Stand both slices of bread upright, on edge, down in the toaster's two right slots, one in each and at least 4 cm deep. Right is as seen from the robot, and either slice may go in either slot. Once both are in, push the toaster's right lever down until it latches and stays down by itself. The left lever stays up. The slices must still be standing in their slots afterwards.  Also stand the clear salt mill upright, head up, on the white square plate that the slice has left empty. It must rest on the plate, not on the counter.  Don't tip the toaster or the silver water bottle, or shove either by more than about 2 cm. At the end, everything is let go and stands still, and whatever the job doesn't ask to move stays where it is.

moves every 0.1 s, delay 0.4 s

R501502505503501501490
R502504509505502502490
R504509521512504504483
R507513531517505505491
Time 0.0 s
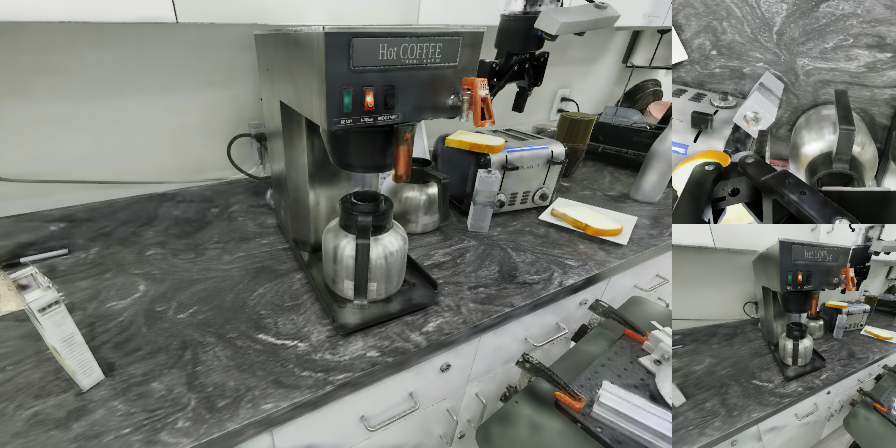C529 R578532409503599513410508457087e648456305

R512518542525508507483
R516521548529509508491
R516522553531509509492
R516521555531508510500
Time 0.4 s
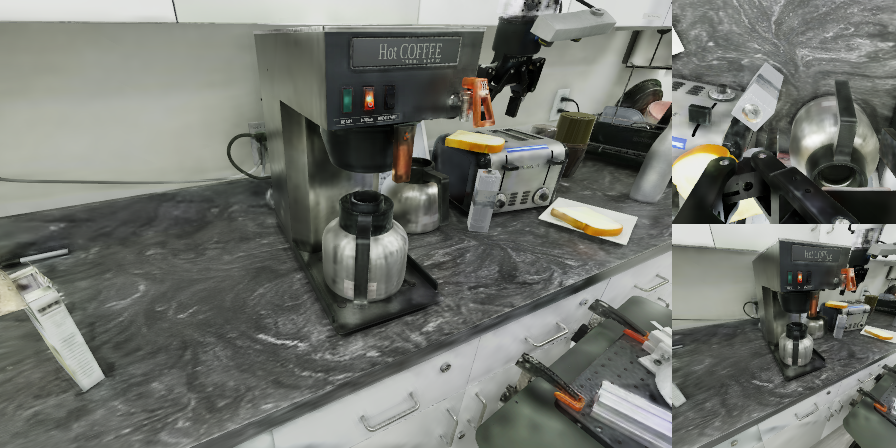C529 R577533413500598518409508458072e648456304

R512517560528504510500
R508516565524500510500
R502513574518495510500
R497511581514492511500
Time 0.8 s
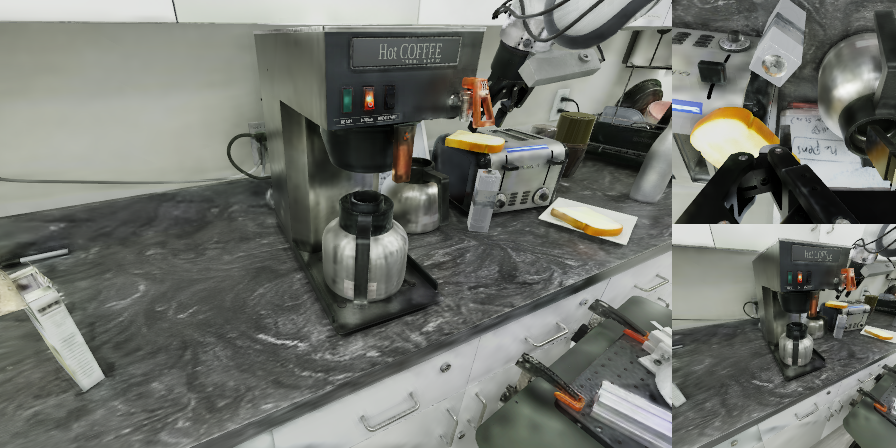C529 R579540429494589544406510468058e646456304

R493509587512489511500
R489506593511488510500
R488505588510488509500
R488505581509488507500
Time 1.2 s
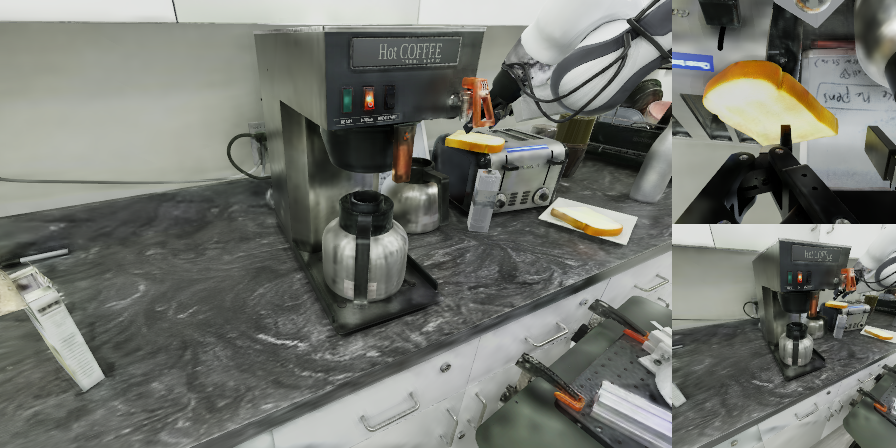C529 R583543447486574565405508471058e638455312

R490503565508490506500
R492501550506493505500
R491498532504495504500
R491495518503496502500
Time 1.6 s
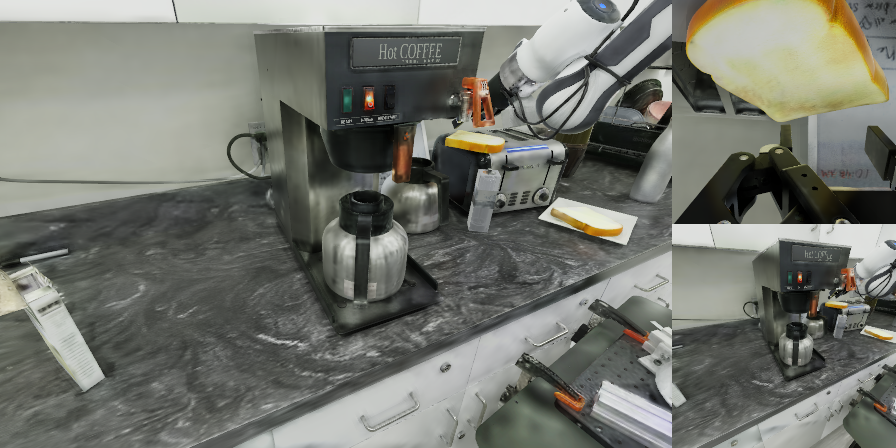C529 R582545469472565571407502462058e636455335

R493493510502498502500
R496492506
R497493505
R498494504
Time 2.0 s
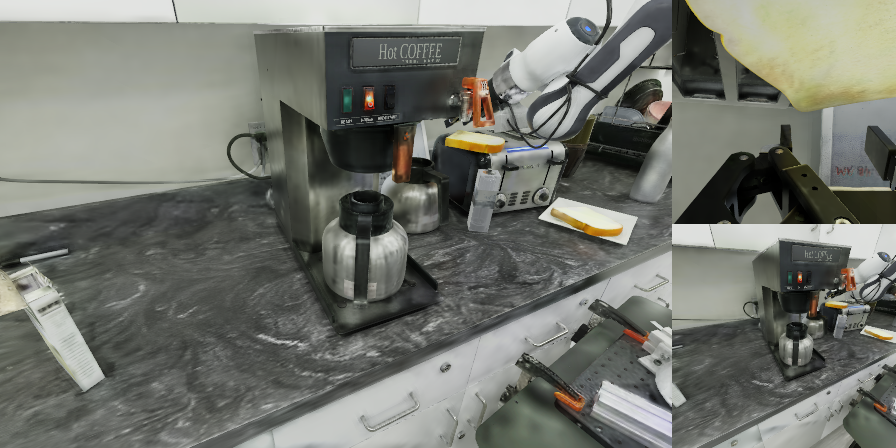C529 R581548482465561571410500456058e637459351

R499496504
R499498503
hold
hold
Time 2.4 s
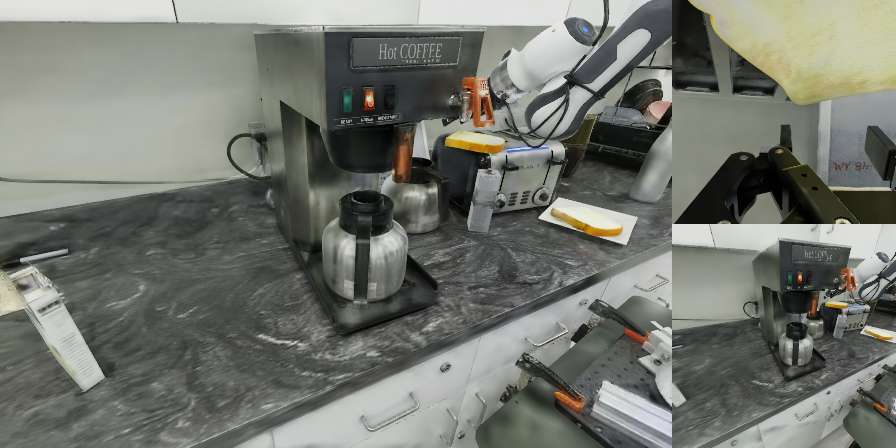C529 R580547484464560572410500455058e637460353

hold
hold
hold
hold
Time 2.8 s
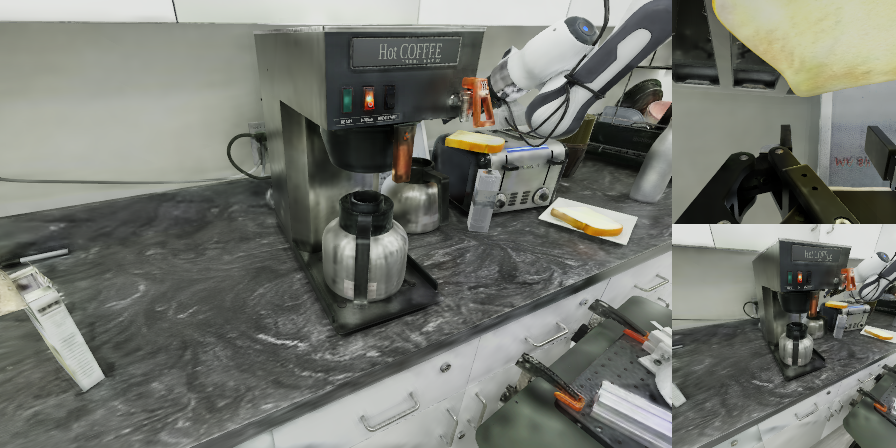C529 R580546484463559572411499455058e638460353

R503503500500502499500
R505506501500504499500
R506515501501505499500
R505523498500505499500
R506526493500503498500
R508524492
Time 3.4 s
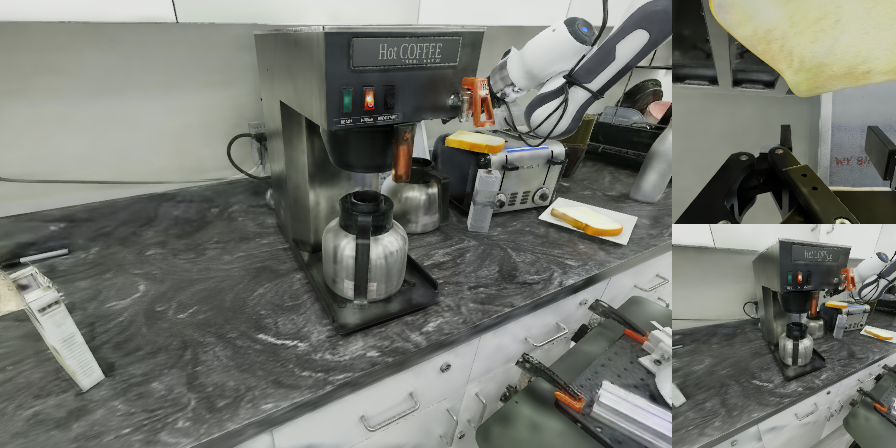C529 R580546485464559572410499456058e637460354

R514515488
R519509483
R522504478
R524501473
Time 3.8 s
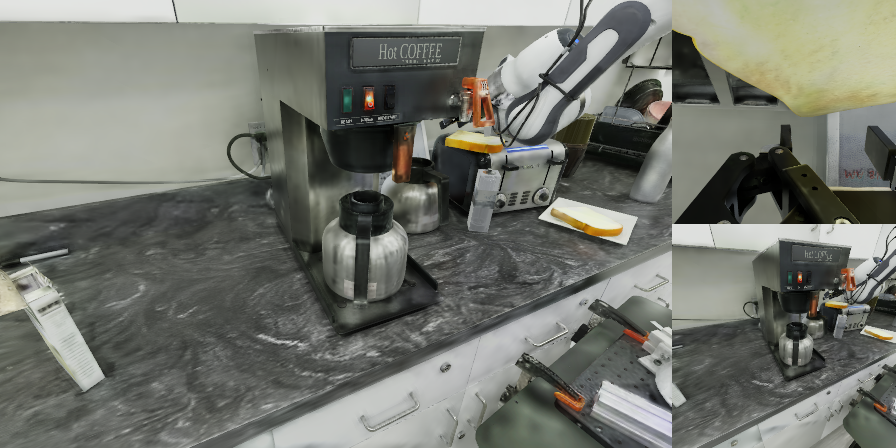C529 R580551486467559574408498460058e633461355

R525499469
R527497467
R524497470
R521498473
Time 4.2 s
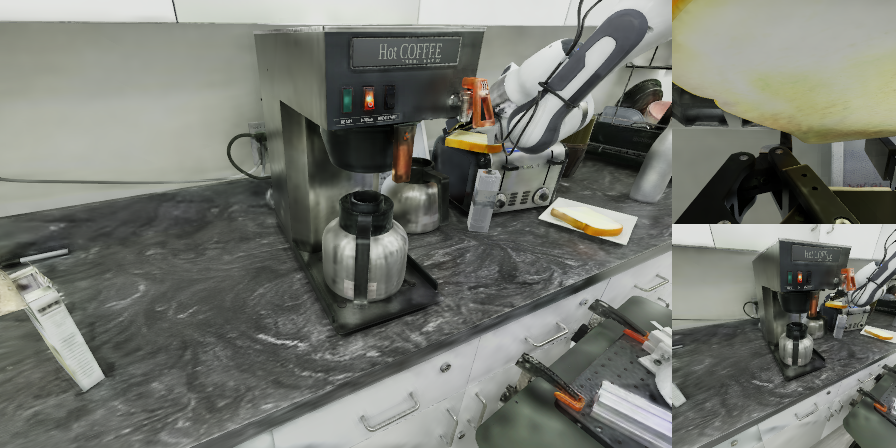C529 R583554484467558574408498460058e633461355

R516496479
R512494484
R510485485499502500500
R510476485498503501500
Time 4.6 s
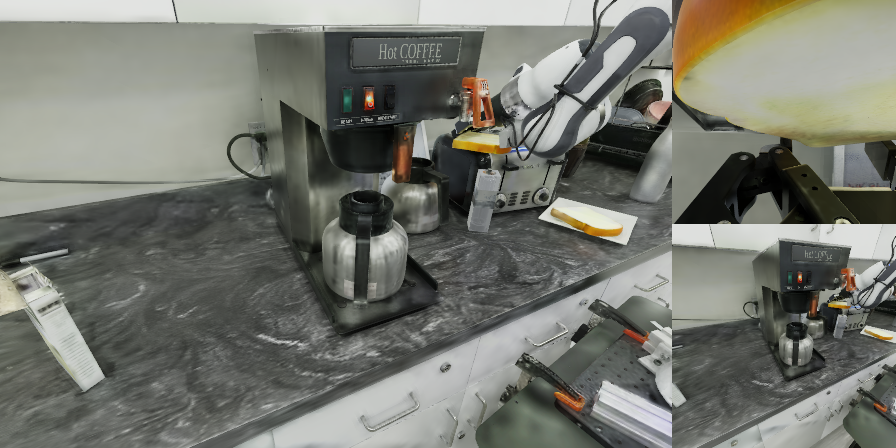C529 R587554478467558574408499460058e635460352

R513471474495511509500
R517469464492519516500
R520472449488528524500
R520476436485533530500
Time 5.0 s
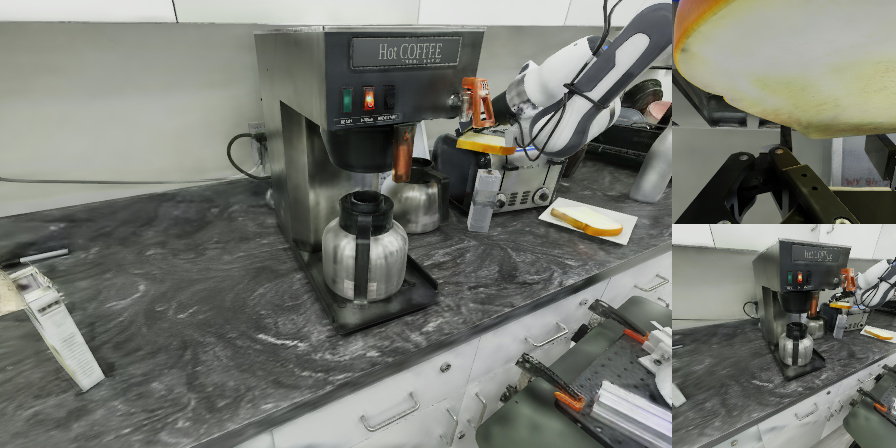C529 R588552476466558574409499459058e636458348

R519480426483536534500
R519483421482537536500
R521484421482537537500
R522485421483538538500
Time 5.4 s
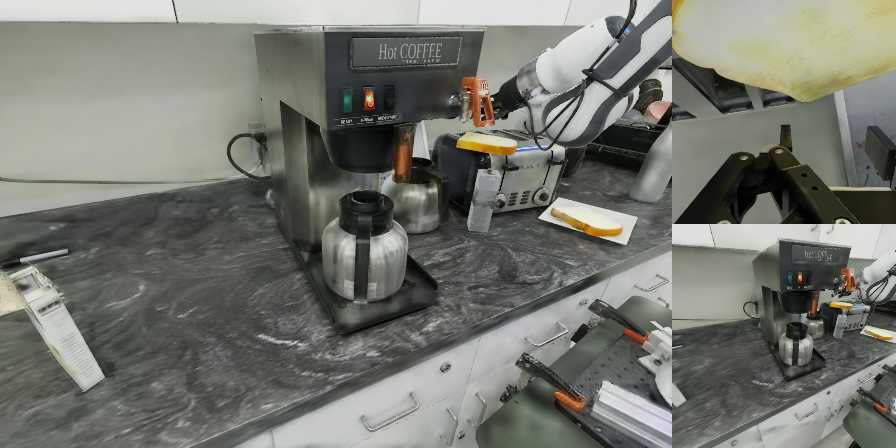C529 R590543471468555577405479476058e637456337

R523497431484539538500
R524509441484539537500
R528529460485540535500
R531543477486541534500
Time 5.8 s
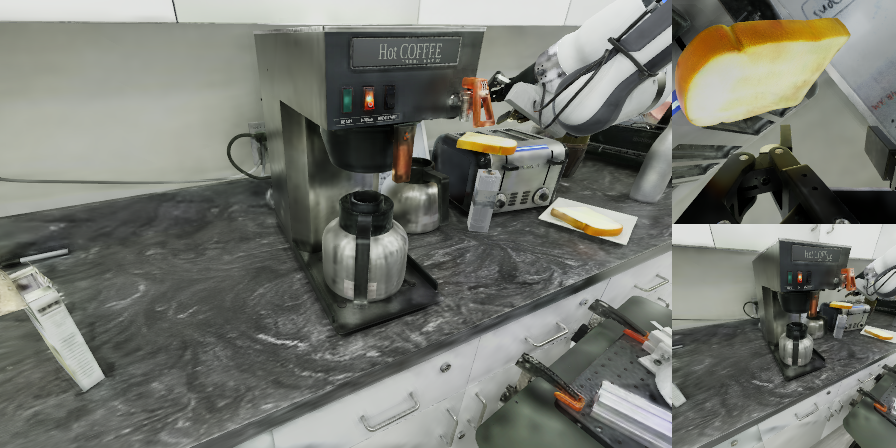C529 R593536455475557578419444514058e638455315

R528544488488535527500
R523539494490528521500
R516525497494518513500
R511515498497511508500
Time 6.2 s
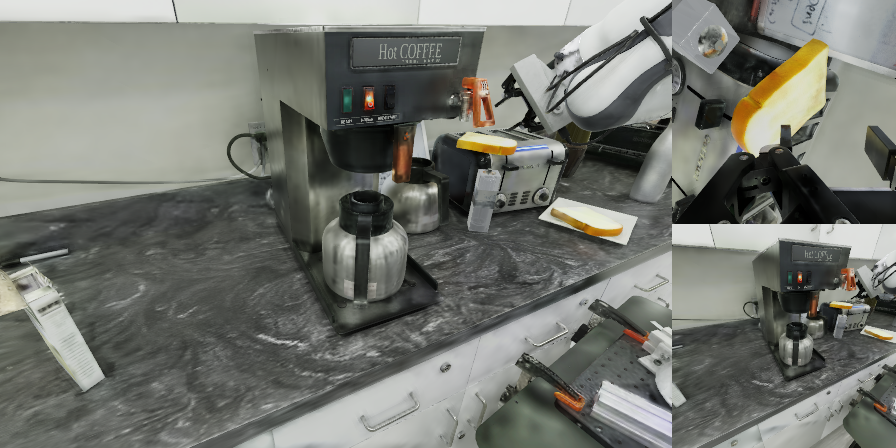C529 R596537441482559578457423548058e636459295

R508508498498506505500
R507505498499504503500
R506504498499503502500
R506503498499503502500
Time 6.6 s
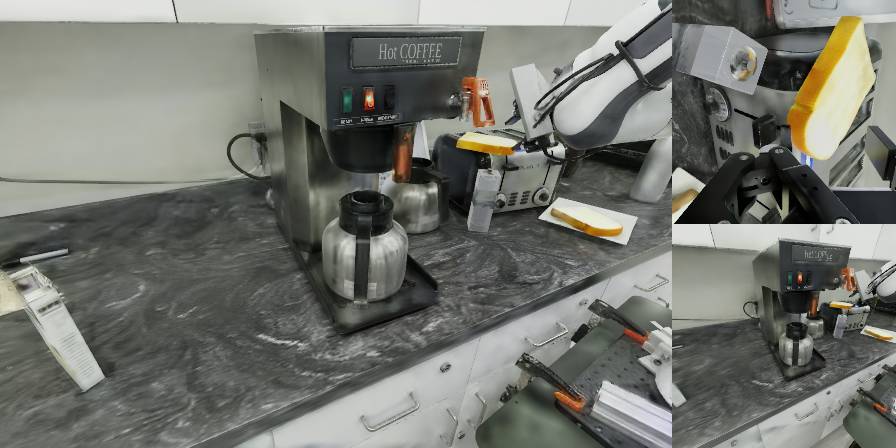C529 R601547439489564576487423562058e630460296

R505503497
R504503497
R502503497
R501502498
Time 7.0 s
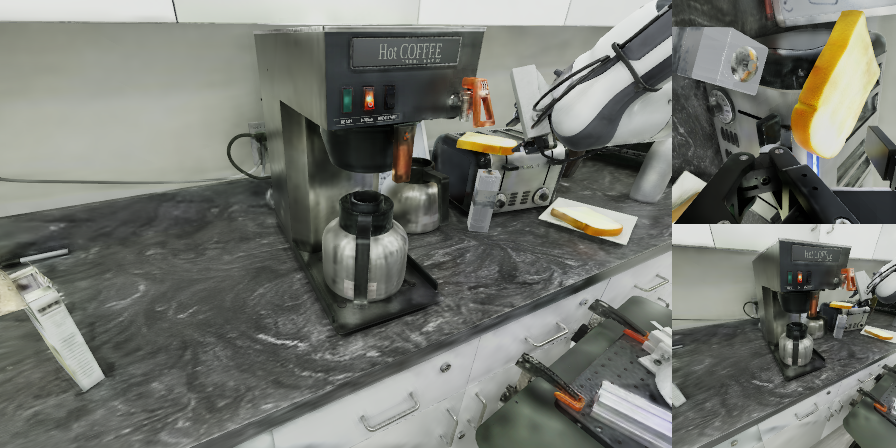C529 R602548439490564576491423563058e629459296

hold
hold
hold
hold
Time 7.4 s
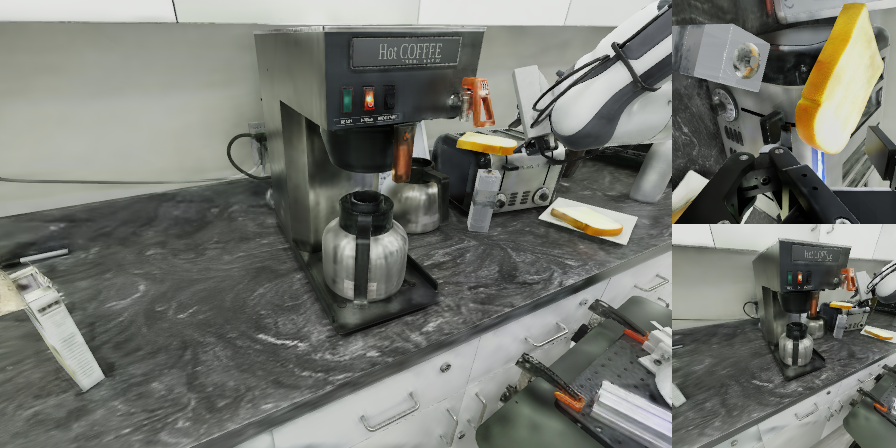C529 R603548439491564576493424564058e629459296

R499502504
R499506508
R497513517501499499500
R496519526
R495521531
R494521533499498501500
R493516529
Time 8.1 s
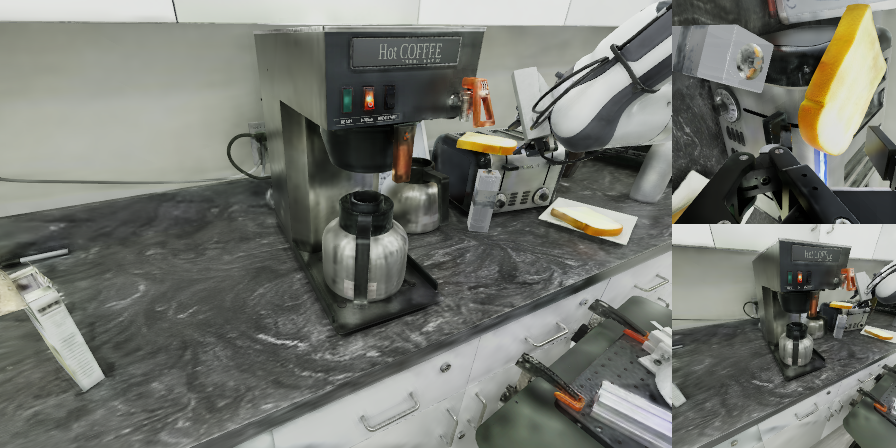C529 R603549439491564576492423564058e628459298

R493511524
R493506518
R494502513
R495498509501499500460
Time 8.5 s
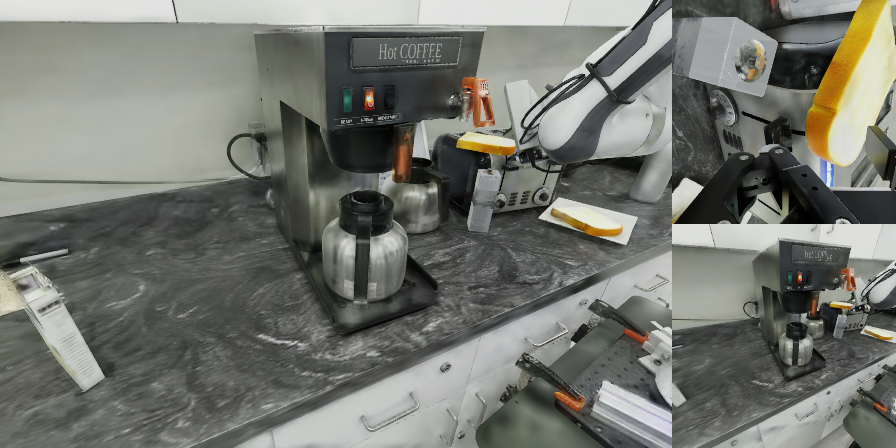C529 R603555444492564576491423564058e626457308

R496496508501499500460
R497493507501499500460
R498490507501499500460
R498483507500499500463
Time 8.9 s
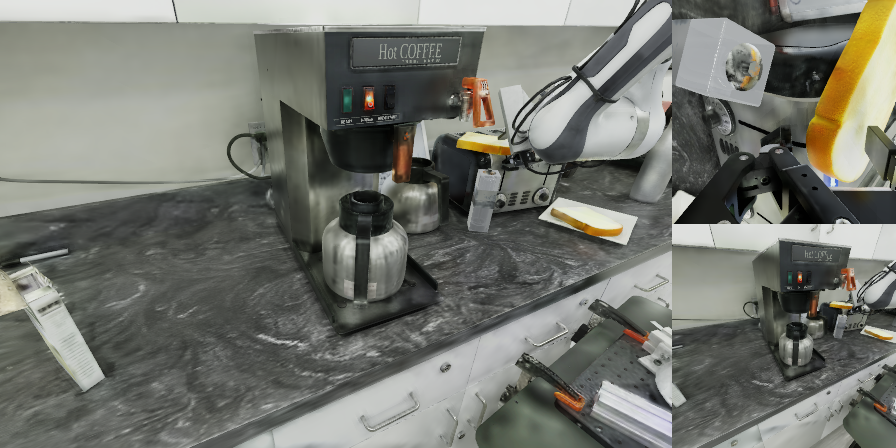C529 R602557447491565576492424564056e626456316

R499476507500499500472
R498467507499499500479
R497461507498499499482
R497453509498498498484
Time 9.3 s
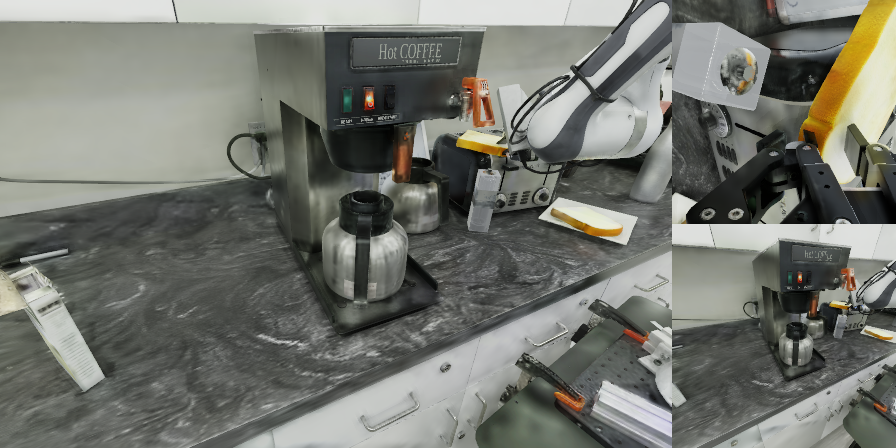C529 R602556448490564576492423564024e626456316

R497447510498497497486
R502453513498492492489
R507460515499488487492
R514475518501481479495
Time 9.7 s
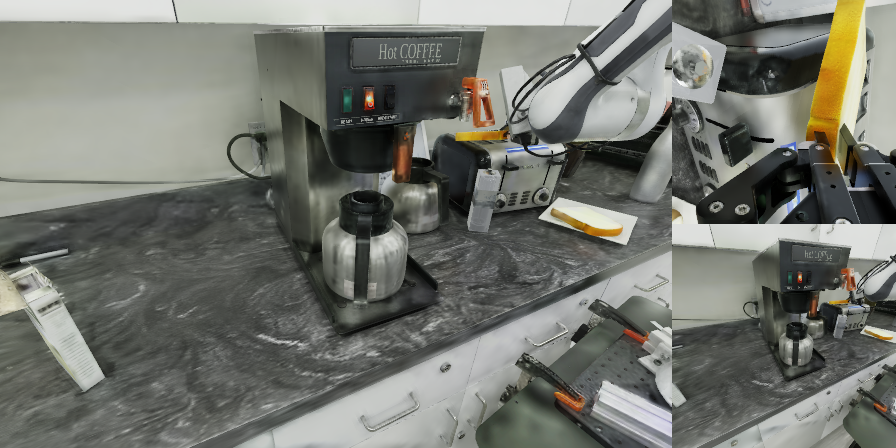C529 R602546451490562578493422562012e626456310

R519483523504475473495
R521491527505471468495
R521496530505469466495e530490536
R520498534506468466495
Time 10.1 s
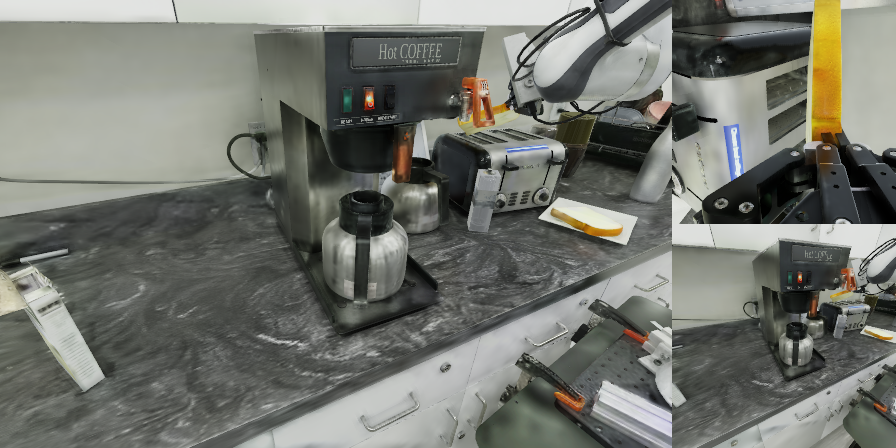C529 R602532455490562578482422560005e627458303

R520498536507467465495
R520498537508467465495
R520497537509467464495
R521497536509467464495
